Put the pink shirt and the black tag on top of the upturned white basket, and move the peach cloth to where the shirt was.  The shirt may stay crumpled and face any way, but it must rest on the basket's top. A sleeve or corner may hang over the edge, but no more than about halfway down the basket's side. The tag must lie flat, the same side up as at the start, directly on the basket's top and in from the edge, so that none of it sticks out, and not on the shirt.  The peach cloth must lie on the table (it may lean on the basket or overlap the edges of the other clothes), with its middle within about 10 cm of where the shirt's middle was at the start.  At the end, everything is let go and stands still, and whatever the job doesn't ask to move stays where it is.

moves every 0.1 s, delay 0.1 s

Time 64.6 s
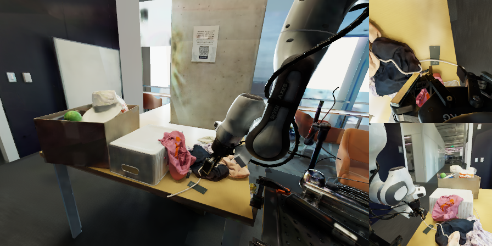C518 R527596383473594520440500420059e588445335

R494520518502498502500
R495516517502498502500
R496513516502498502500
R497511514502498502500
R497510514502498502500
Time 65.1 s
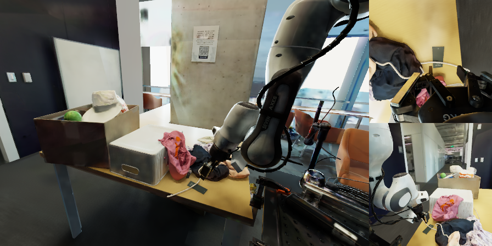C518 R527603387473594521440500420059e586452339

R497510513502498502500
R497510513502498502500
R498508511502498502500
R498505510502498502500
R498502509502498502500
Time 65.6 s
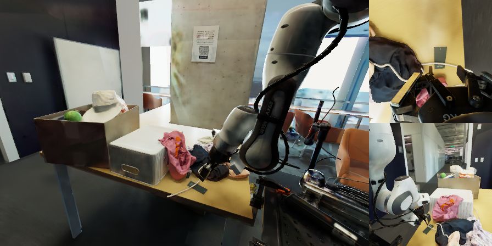C518 R527606388472594521440500420059e584455340

R498501508502498501500
R498500508
R498500508
R499500507
R499501504
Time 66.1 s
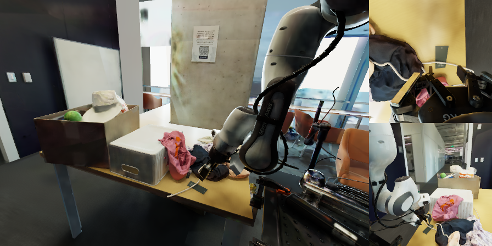C518 R526606390471593522441501419059e584455341

R500501502
hold
hold
hold
hold
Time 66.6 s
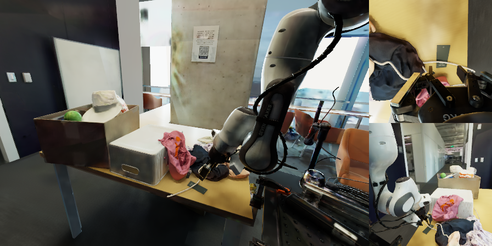C518 R526607391470593522441501419059e584457342

hold
R497514500
R495526501499500501500
R494530501
R493534501
R492533502
R491529502
R491524502
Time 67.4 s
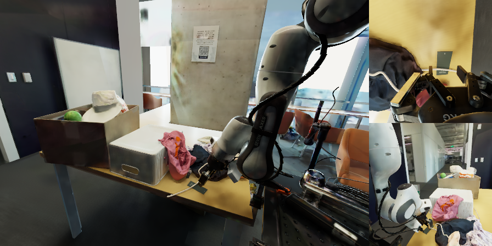C518 R525616391470593522442500419059e581464344

R492519502
R493515501
R494512500
R495510500
R495510499
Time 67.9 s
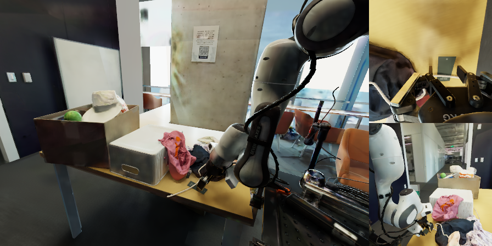C518 R524622391470593521442500418059e579471346

R496510499
R496510499
R496507499
R496504499
R497503499
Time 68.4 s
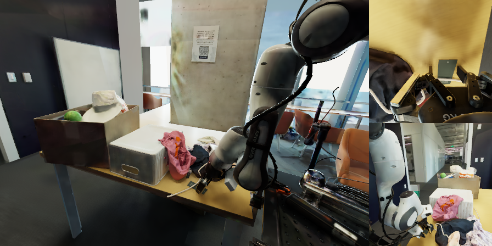C518 R524625392470593522442500418059e579473347

R497503498
R498503498
R498503498
R498503498
R498503498
R499503498
R500503498
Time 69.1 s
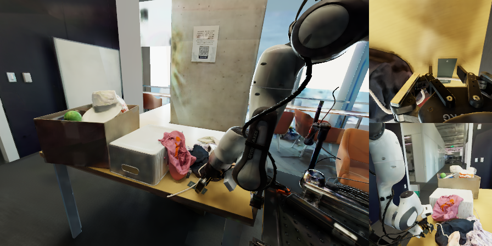C518 R523625392469593522441500419059e578474347

R500503498
R500503498
R500503498
R500501498
R500500498
R500500498500499499460
R500500498500499499460
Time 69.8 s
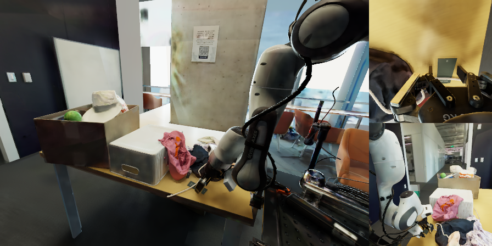C518 R523625392469593522441500419058e578474346

R501500498500499499460
R503499496499499498467
R505498495499499498476
R505498495499499498477
R505498495499499498477
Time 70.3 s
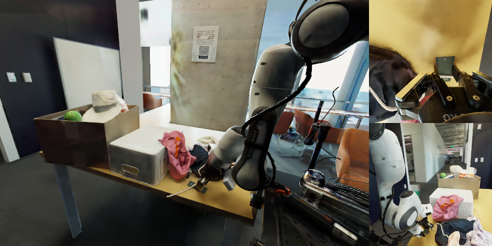C518 R522624392468592523442500419037e578473346

R505498495
R505498495
R505498495
R505498495
R512497491
R518495486
R523494483
R526492483
R520475489
R513458496
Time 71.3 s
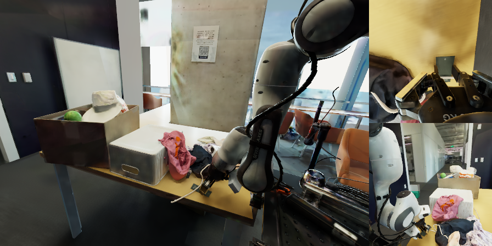C518 R527624387470593520442499418037e579470345

R502439505
R494425512503500502490
R485417516503500502490
R478415518502499503490
R474415519502499503490
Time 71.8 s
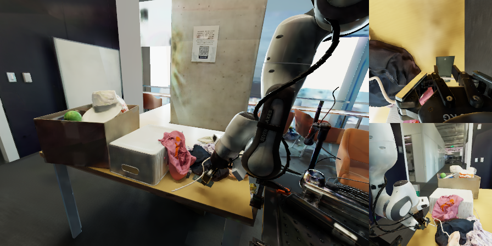C518 R526608387470593521443500418037e584457342

R472417521502499504490
R471423524502499504490
R469429526502499504490
R463438530502499504490
R457446534503499504490
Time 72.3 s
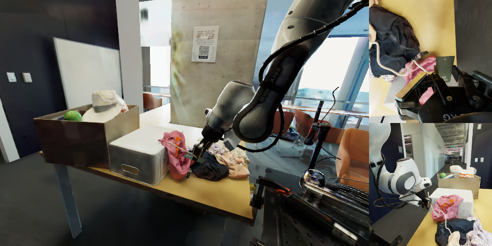C518 R515582392468592521445499416037e594442337

R454458536503499504490
R452469537503499504490
R456478535503499504490
R454486536502499504490
R452493537502500504490
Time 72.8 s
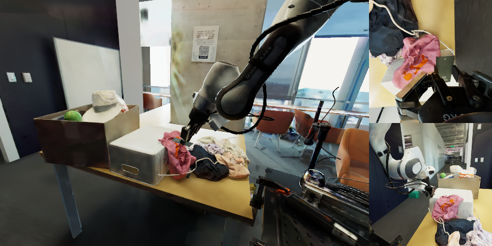C518 R501569399466591522448501415037e597441337

R449496539502500505490
R446498541502500505490
R444499541502500505490
R445499539502500505490
R454499533502501504490
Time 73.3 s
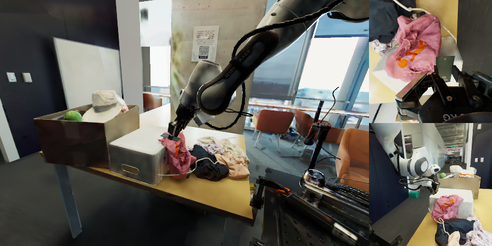C518 R487568407464591522450500414037e592448342

R459499530502501504490
R464498528501501504490
R467496527501501504490
R470495526501501504490
R474495524502501504490
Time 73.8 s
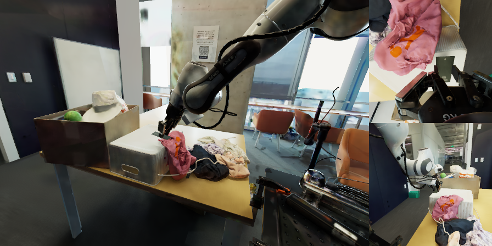C518 R476569412463590521451500413037e587457345

R476496522502501504490
R479496520502501504490
R480496519501501504490
R481495519501502503490
R481495519501502503490
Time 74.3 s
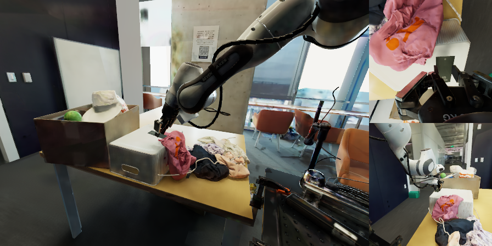C518 R471569415462590522451500413037e585461346

R484494517501502503490
R486495515502501504490
R489495514502501504490
R491495513501501503490
R491494513501502504490
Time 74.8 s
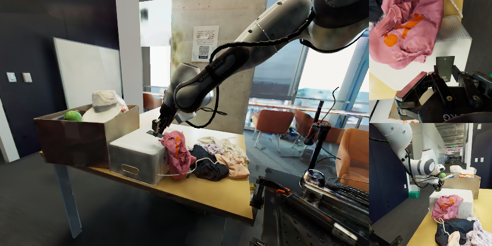C518 R469569416462590521451500413037e584464346

R491494513501502504490
R492495512501502503490
R494497508
R497499505
R498500502
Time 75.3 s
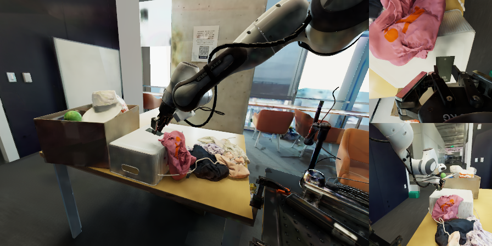C518 R467567420460589522450499414037e583465347

hold
hold
hold
hold
R502500500
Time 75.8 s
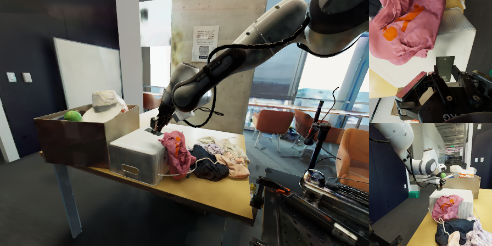C518 R466568420459589523450499414037e583466347

R502500500
R503500500
R502500500
R502500499
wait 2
R491510502
R481520505
R481520506
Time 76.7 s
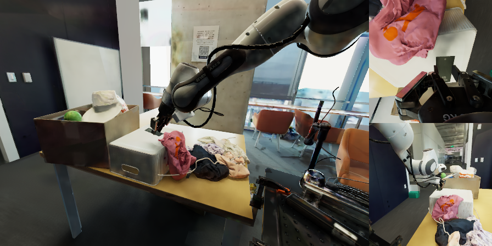C518 R466568420460588523450500414037e582467347

R476526508
R477527510
R477525512
R482518511
R486517511
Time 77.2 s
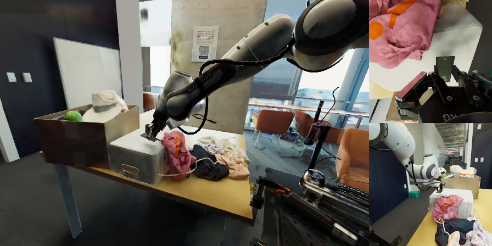C518 R460576420459588523450499413037e578477347

R490515510
R492515509
R493514509
R494513508
R495510507
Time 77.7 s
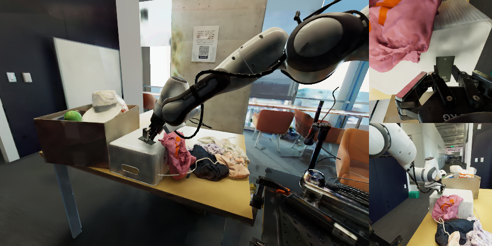C518 R457581422459588523450499413037e575485347

R497509506
R498510506
R499510505
R500508505500500499514
R500506505500500499512
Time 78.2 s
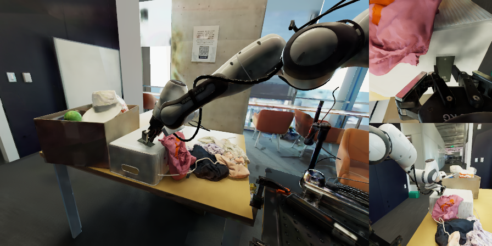C518 R456584422459588523450499413037e575489347

R500504505500500499512
R500502505
R500502505
R500502505
R500502504
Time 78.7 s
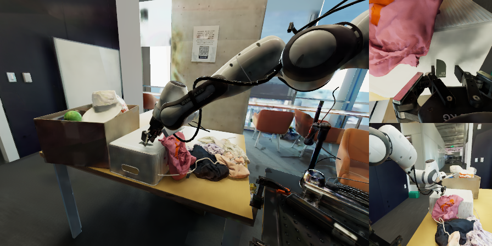C518 R456585423459588523450500413049e574490347

R500502503
hold
hold
hold
hold
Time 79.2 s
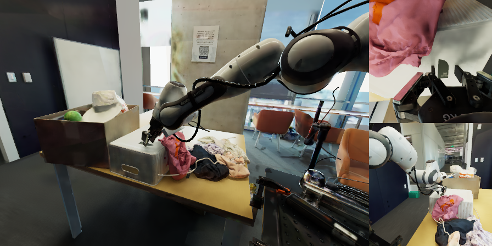C518 R456585424460588523450500413049e574491347

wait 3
R508479496
R515459492
R529447491500503500506
R544441490500506500506
R558451491499509499511
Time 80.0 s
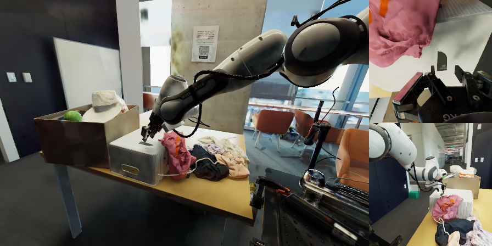C518 R456577424458587525450500414053e576484347

R567464492499512499506
R570476491499513499505
R569482490499513500505
R568483489499513501506
R565482489499513501505
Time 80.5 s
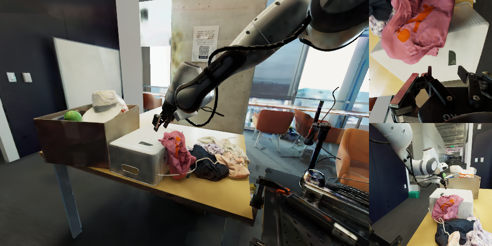C518 R473565426462587531440502420065e582463344

R565486489499513501506
R564490489499513501506
R557494487499511502500
R554503487499508502506
R552510487499505502506
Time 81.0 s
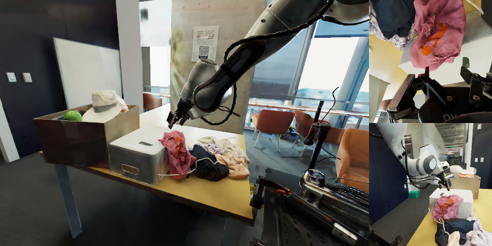C518 R491563428466587536429502429073e588451341

R549515488499503501505
R537511488
R532509489499501502507
R526507489499500502507
R525507490499500501505
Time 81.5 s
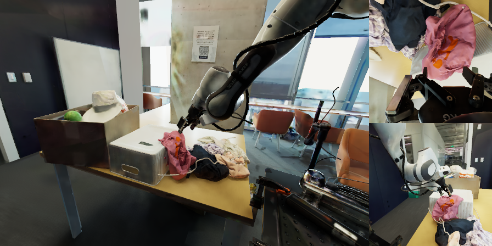C518 R504569428467587537427501432083e590449341

R523506490
R520504490
R517503490
R516503491
R515503491
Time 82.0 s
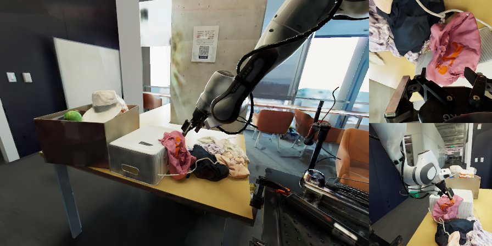C518 R509573428468587536426501433085e592449342

R515503492
R514503492
R512501492
R510500492
R507499492
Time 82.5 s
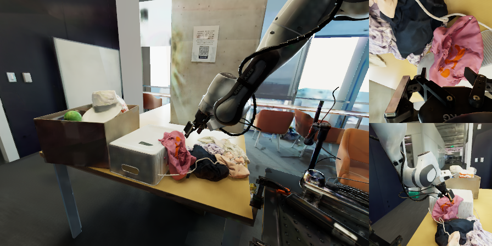C518 R512574428468588536426501433085e592449343

R506498492
R506498492
R506498492
R505497493
R503496494
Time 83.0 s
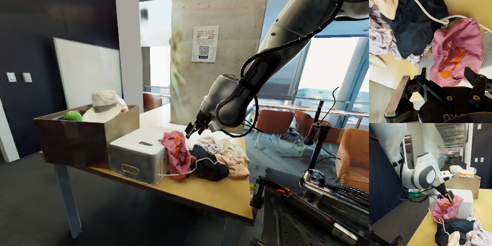C518 R513575427467587537427501432085e593449343

R501495496
R499497498
hold
hold
R500503501
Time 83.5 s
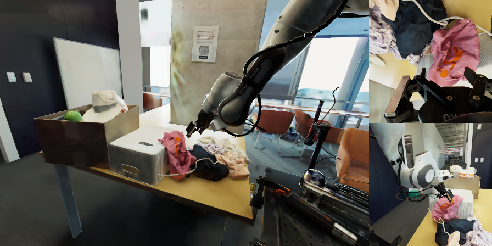C518 R513573425466587536427500431085e594447342

R500503501
R500502501
R500502501
R500502501
R500502501
R500502501
R500502502
R497511508495496504500
R495519514490493508500
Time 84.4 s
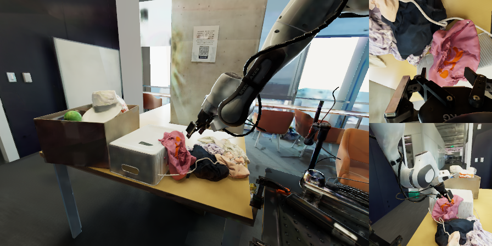C518 R514574425466587536427500432085e596448344

R493526523486490512500
R493529533485489514500
R490531538485489516500
R484533535484489517500
R478535530484488518500
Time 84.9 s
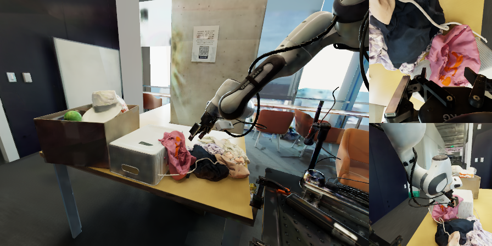C518 R515582430455588515435479427085e615460362

R474536526483488519500
R471536520487491516500
R469535515491494512500
R468532507495497509500
R467527500497498506500
